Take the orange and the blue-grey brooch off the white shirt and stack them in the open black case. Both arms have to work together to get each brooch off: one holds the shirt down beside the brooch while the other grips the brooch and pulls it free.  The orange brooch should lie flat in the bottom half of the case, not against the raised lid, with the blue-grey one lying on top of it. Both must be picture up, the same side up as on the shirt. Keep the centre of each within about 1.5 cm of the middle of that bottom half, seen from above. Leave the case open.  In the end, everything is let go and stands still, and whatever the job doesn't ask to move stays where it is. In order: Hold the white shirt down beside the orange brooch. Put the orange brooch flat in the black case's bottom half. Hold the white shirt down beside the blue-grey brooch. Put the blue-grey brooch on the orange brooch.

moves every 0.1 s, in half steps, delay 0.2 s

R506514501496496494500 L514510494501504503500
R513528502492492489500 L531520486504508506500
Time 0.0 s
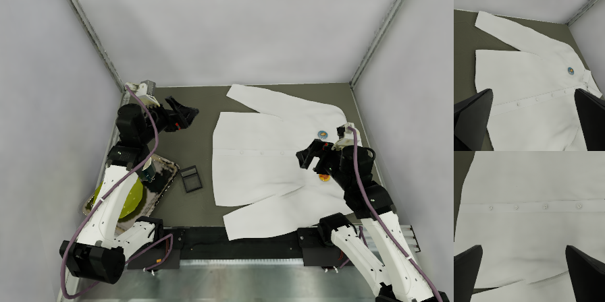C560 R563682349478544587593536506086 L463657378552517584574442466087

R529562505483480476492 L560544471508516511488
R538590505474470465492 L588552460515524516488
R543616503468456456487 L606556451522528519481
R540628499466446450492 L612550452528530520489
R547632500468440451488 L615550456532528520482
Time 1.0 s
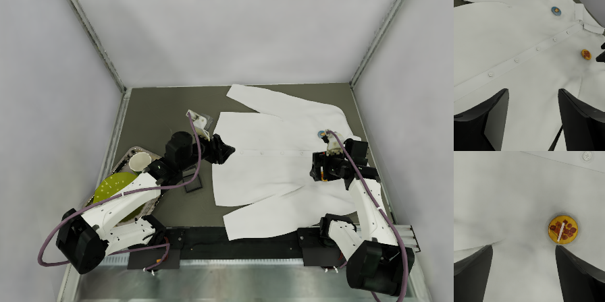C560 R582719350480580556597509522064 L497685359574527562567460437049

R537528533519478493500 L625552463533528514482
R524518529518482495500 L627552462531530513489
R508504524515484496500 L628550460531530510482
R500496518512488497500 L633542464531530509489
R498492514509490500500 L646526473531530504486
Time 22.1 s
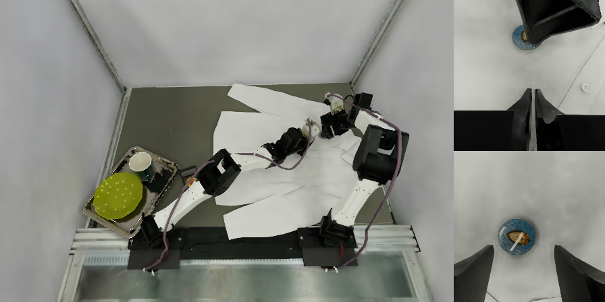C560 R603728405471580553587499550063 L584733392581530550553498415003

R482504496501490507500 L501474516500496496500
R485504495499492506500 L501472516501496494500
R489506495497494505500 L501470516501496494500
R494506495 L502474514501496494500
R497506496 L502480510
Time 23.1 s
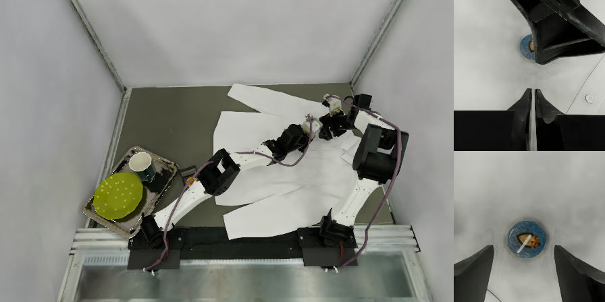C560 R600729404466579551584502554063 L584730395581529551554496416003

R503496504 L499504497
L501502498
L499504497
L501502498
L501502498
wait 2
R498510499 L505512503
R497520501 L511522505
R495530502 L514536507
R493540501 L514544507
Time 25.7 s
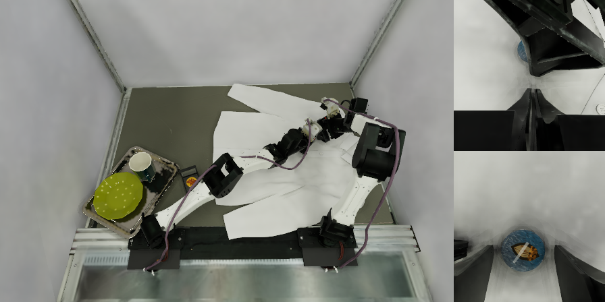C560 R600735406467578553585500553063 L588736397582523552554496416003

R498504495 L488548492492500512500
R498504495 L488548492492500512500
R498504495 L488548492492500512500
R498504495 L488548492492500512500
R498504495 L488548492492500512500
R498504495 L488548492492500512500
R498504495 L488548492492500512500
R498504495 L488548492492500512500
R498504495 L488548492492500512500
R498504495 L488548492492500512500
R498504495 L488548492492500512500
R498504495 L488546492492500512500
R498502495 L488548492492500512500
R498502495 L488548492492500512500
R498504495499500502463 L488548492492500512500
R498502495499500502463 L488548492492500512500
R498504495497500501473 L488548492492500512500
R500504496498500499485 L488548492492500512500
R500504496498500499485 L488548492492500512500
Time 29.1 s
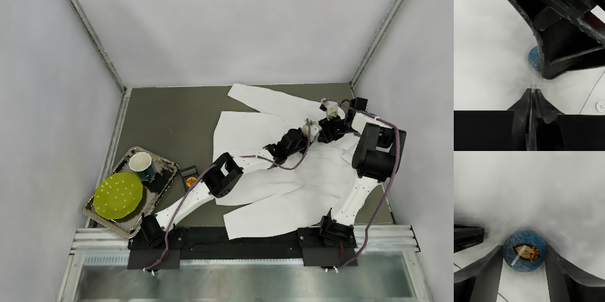C560 R598735401464582545584508553042 L587736397582525552554496416003

R515416543524500492490 L435362428503512499500
R516410545526500492490 L426352409507520490500
R513402546527500491490 L421340388513526482500
R508394548529500490490 L430330378517532475500
R476394535532502489490 L439320373519536469500
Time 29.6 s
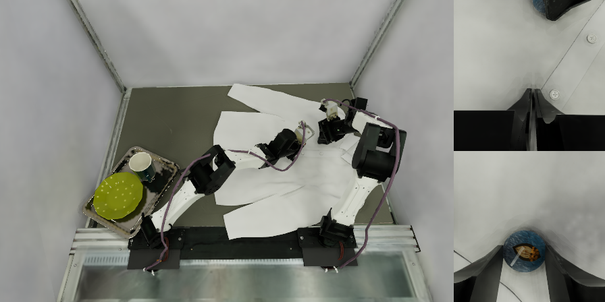C560 R597734398463583541584512552042 L568736384575547546554497416003

R445396522532504489490 L446310372520538463500
R406408501531506491490 L450304374522538459500
R384422488530508492490 L451302376523538458500
R377432487530514492490 L447312375522538459500
R376434494532518493490 L444326373521538461500
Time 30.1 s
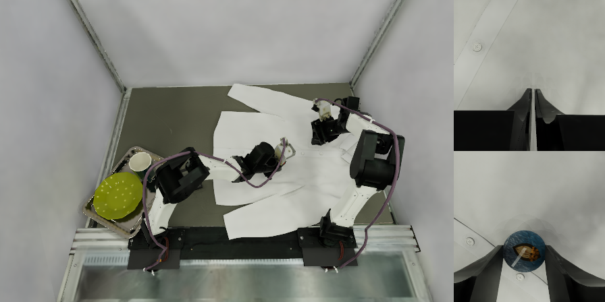C560 R585728392463584540584511554042 L545731359578554532541495409003

R376430500534520494490 L437340369517538464500
R374430504535522497490 L429356366515536469500
R370432502536524500490 L424370363511536472500
R367434500535526501490 L420382362510536476500
R363434498535528506490 L414392361509536478500
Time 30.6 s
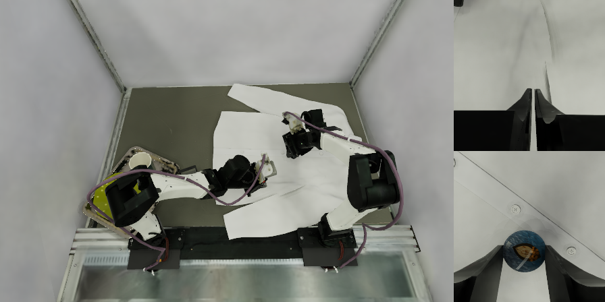C560 R557727377468586539584507554042 L527716335585550519524496403003

R360432499534528508490 L410402361507536481500
R356432499534530512490 L405412361504536482500
R352432498533530514490 L402420362502534486500
R344430500532530516490 L405434370501532489500
R336432503530530517490 L407442380500526491500
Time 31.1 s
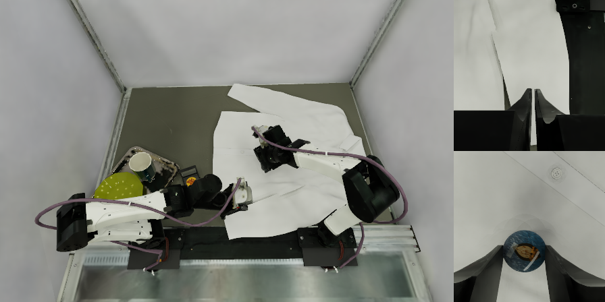C560 R531727363475587542586500552042 L508704309588547503505497400003

R334434498527530518490 L424454410499516493500
R335436492524530518490 L437458432497510492500
R336438485522530519490 L459456456497502488500
R335438483522530519490 L472448466497500483500
R346440483520528519490 L490438480495498478500
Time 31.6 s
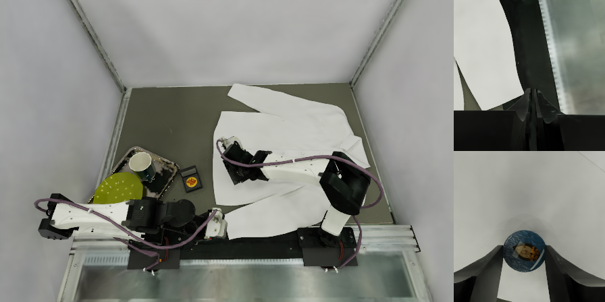C560 R502726352479585548588496547042 L491700288584552486485497401003

R357442484518526518490 L505432494495494473500
R384444493518524518490 L515426501492494470500
R404444500516522517490 L521422499492496467500
R425444508516518517490 L523420493492498467500
R432444512516516517490 L523418493492498465500
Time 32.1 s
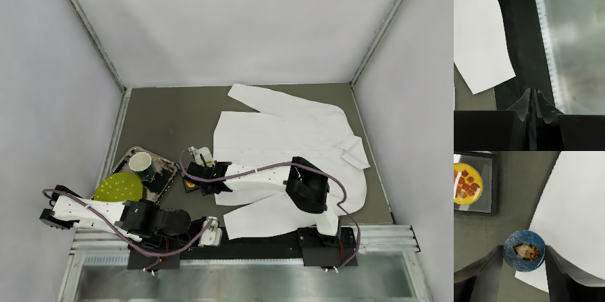C560 R477725342482584551591495540042 L485703285581557487485498401003

R447444519515512519490 L523424493492498467500
R456446521515510519490 L523438493493500472500
R465446526515508519490 L520458494496500480500
R466444530515508519490 L515478496498502490500
R463444531516506521490 L511490496
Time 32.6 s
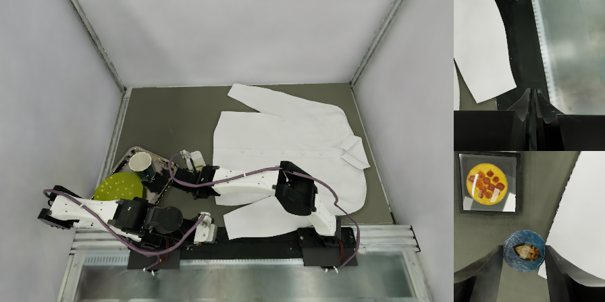C560 R471725339486584552593493536042 L487695285587547486486497401003

R461444530516506521490 L505498498
R463450526515506520490
R470458521512504517490
R480472515507502512490
R490486506504500506490
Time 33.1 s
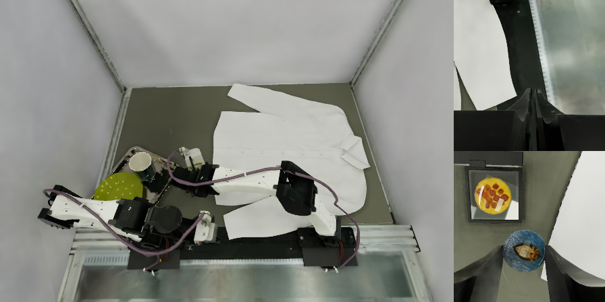C560 R469721342484581557594495534042 L489693284589544486486497401003

R497492501
R500494500
R503494499
R503494499
R503496499
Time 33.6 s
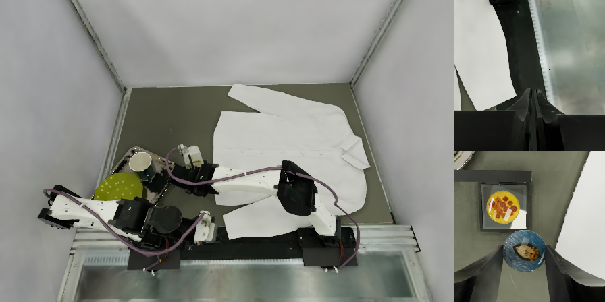C560 R467720343481579559594498533042 L489693284589544486486497401003

R503496499
R503494499
R504496497
R503496499
R503496499
hold
R504502497
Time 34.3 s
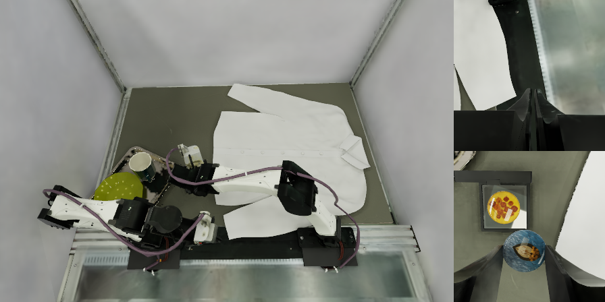C560 R467719343481578559594499533042 L489693284589544485485497401003

R504504497
R504506497
R504506497
R504506497
R492514507
R481526517
R462540533
R444556546
R443572548
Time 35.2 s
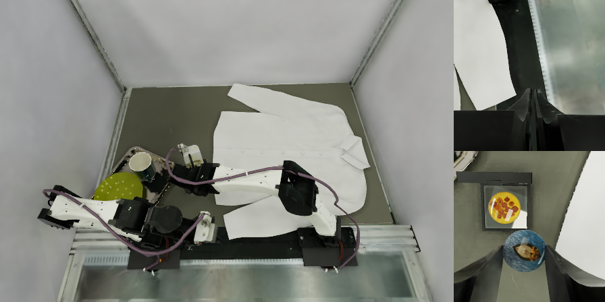C560 R466718343480578559594499533042 L488693284588544485485497401003

R457578544495500496490
R473566525
R478548514
R481538507
R481540507
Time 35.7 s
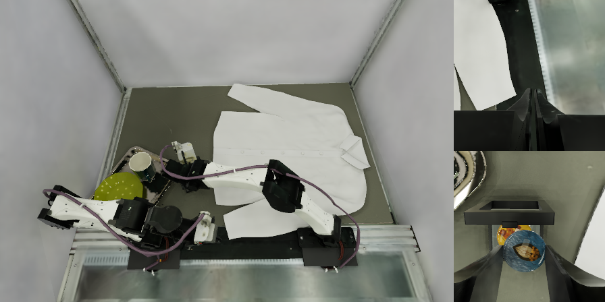C560 R460725350481579559594498533042 L488693284588544485485497401003

R485544504
R489550504
R492552503
R496554503
R499554502496500494490
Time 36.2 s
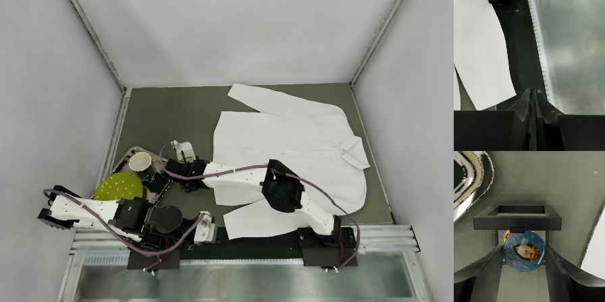C560 R458725350479578559594501533042 L488693284588544485485497401003

R500554500497500492490
R500554500497500492490
R500554500497500492490
R504548502497500492490
R502530501
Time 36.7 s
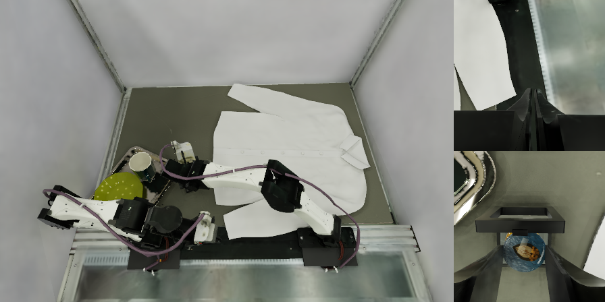C560 R457727351479578559594501533042 L488693284588544485485497401003

R500506500
R497498501
hold
hold
hold
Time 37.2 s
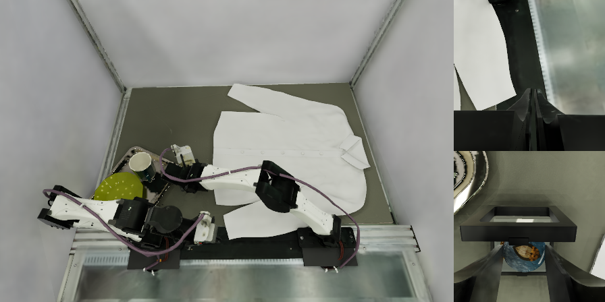C560 R457732350481579559594499533042 L488693284588544485485497401003

R500498500500500500521
R500498500500500500521
R500498500500500500519
hold
hold
hold
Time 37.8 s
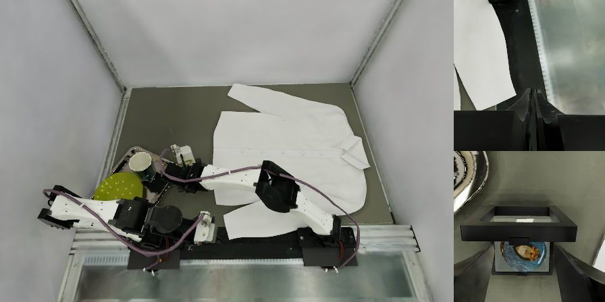C560 R457732350481579558594498533062 L488693284588544485485497401003

hold
R500480500
R500460500
R503440493
R505420485
R515422460
R524422441
R522422435502500505500
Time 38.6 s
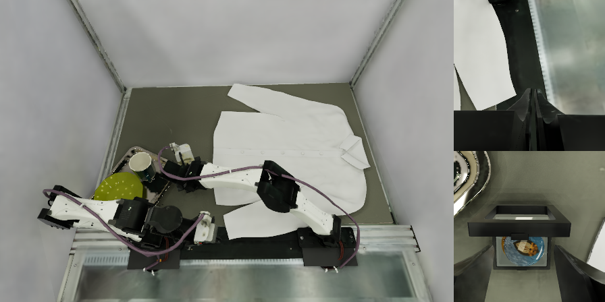C560 R458729350482580558594497533062 L488693284588544485485497401003

R518424435503502508500
R514438458505504509500
R513454482505506507500
R516466494505508504500
R512466497505506504500
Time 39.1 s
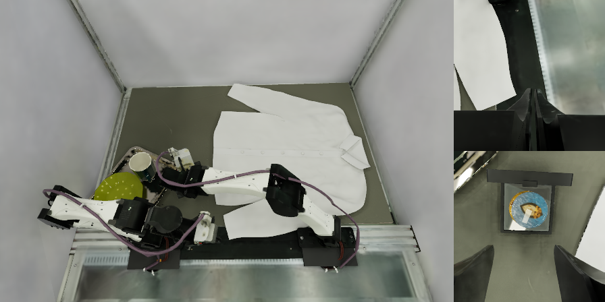C560 R459722341480580556593497536062 L488693284588544485485497401003

R510462498506506505500
R509462500506506505500
R509464500506506505500
R505470498505504504500
R502484496
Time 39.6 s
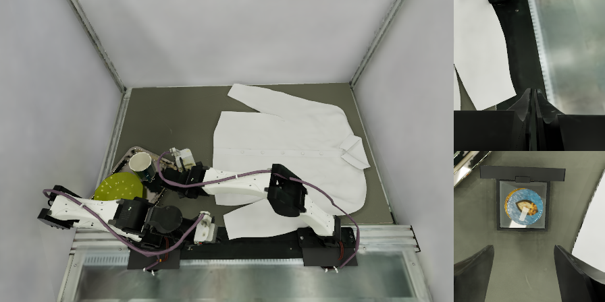C560 R461721341481580557594497534062 L488693284588544485485497401003

R500500496
R499510497
R500510500
R497510501
R497510501
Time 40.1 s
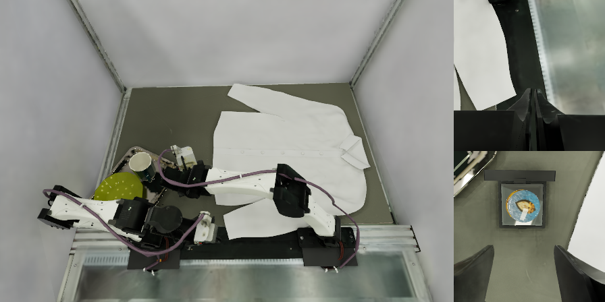C560 R461717340481578559594499533062 L488693284588544485485497401003

R497510501
R497510501
R497510501
R497508501
R497508501
R497508501
R497508501
R497504501
hold
R497496501
R497496501
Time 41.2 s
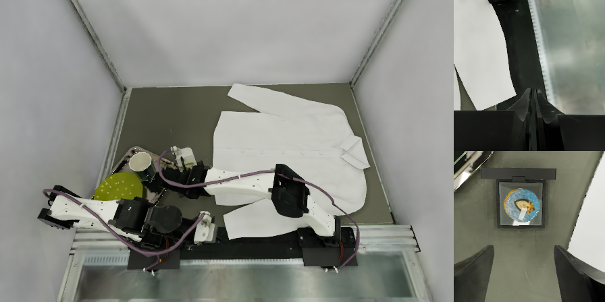C560 R462718340482579559594498533062 L488693284588544485485497401003

R497496501
R497496501
R497496501
R497496501
R497496501
R497496501
R497496501
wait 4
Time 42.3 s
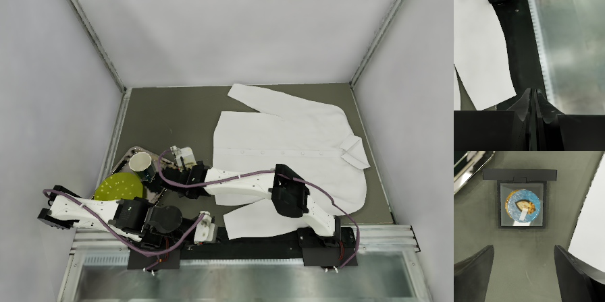C560 R461718340481579559594498533062 L488693284588544485485497401003

done
